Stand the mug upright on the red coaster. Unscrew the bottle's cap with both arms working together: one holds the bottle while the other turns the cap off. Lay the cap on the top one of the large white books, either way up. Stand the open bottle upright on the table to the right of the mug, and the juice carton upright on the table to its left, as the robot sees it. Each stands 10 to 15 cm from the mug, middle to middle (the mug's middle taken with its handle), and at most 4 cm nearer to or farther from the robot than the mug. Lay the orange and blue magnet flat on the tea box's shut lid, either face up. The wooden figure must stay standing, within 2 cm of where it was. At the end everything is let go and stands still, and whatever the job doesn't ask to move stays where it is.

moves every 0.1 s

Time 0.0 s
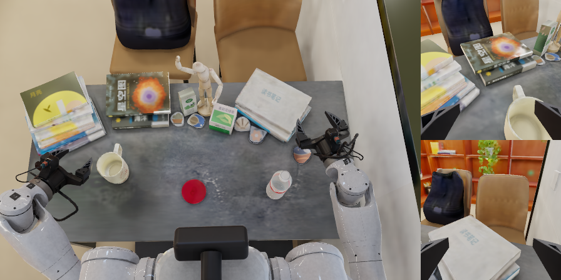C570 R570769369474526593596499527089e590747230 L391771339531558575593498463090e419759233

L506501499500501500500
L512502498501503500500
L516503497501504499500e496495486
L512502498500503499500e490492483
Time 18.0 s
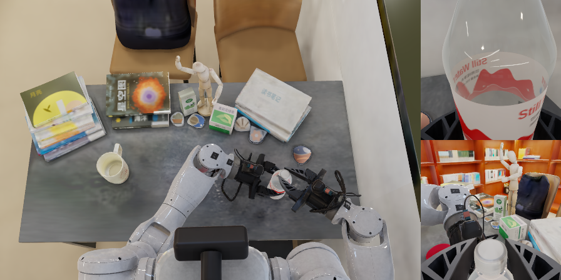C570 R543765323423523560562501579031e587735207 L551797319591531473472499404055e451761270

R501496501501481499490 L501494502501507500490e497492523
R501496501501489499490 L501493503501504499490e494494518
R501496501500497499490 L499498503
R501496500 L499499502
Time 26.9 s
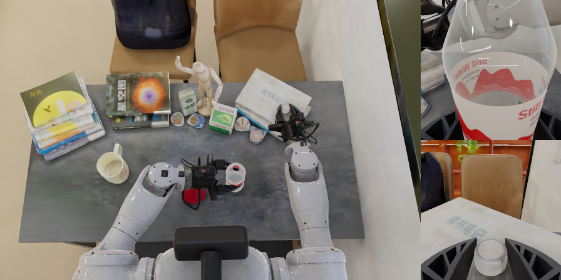C570 R556797392491530595600500510031e566763253 L516797327595531509509500400054e418760252

R497504503 L498503501
R497504503 L498503501
R497504503 L498503501
R497504503 L499503501
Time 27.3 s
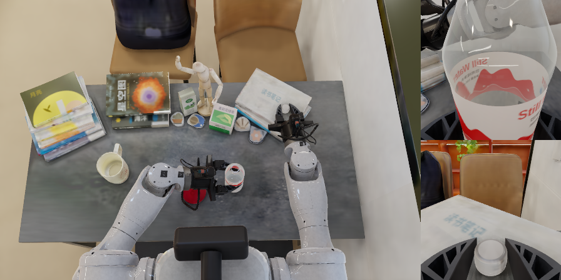C570 R556799393491530595600500510031e565763254 L516799327594532509509500400054e418760252

R497504504 L499502501
R497503503 L499501500
R497501502
R497501501
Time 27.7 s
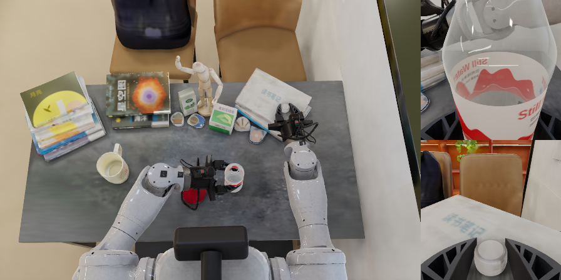C570 R556799394491529595600500510031e565763255 L516799328595531509509500400054e418760252

R497501500
R497501500
R497501500
R497501500
R497501500
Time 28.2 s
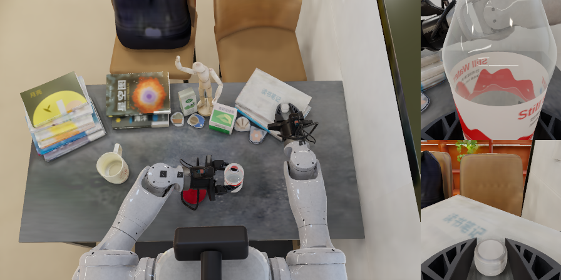C570 R555799394491529595600500510031e565763255 L515799328595531509509500400054e418760252

R498501500
hold
hold
R499501500500500500523 L500501500500500500536
R499501500500500500523 L500501500500500500536
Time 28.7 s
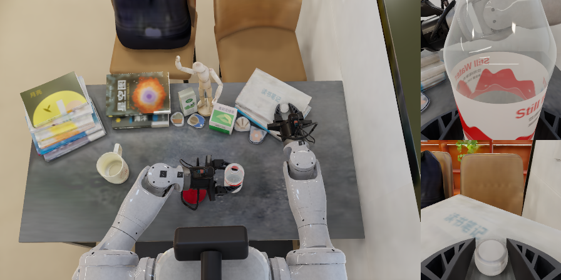C570 R555800394490529595599500510041e565763255 L515799328595531509509500400070e418760252

R500500500500500500518 L500500500500500500530
R503498501 L500500500500500500510
R503498501
R502498501
R502498500
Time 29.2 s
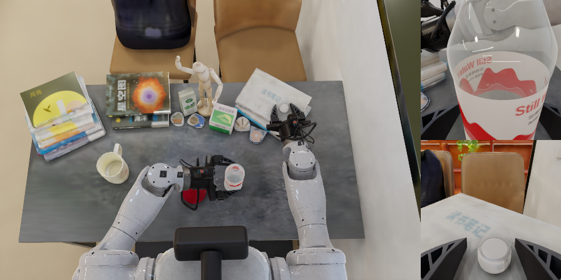C570 R554800394490530595599500510052e565763255 L515799328595531509509500400089e418760252

R502499500
R502492495 L491493500
R501485489 L482486499
R502488487499500500539 L480488500
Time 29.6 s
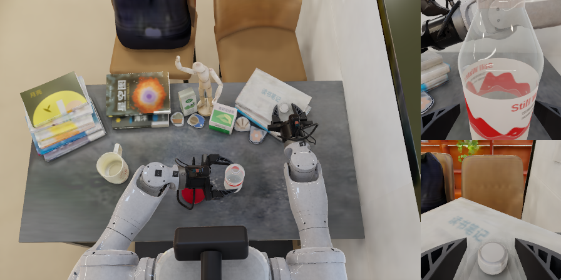C570 R555796392490529595599500510052e566763253 L512796327595531509509500400089e416759252

R503495488498500500539 L484492499
R504498489498500500524 L487493499
R504498489499500500506 L487492499
R504498489498500499500 L487492499500499500500
